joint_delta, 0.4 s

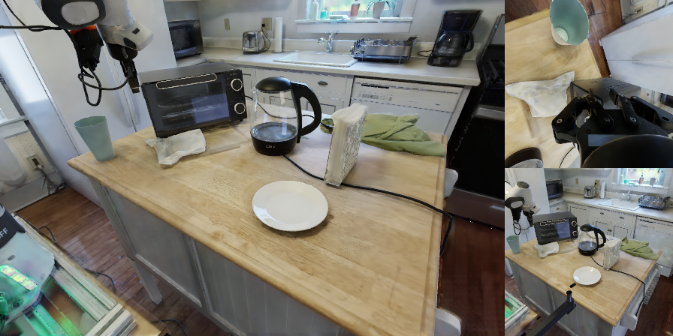R joints 29 -11 -12 -145 39 152 17, 497 187 210, 28 42 -86, 44 74 51, 44. Camera 17 -559 398, 70 46 -55, 52 -85 -4

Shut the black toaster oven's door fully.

R459417577412342456636501
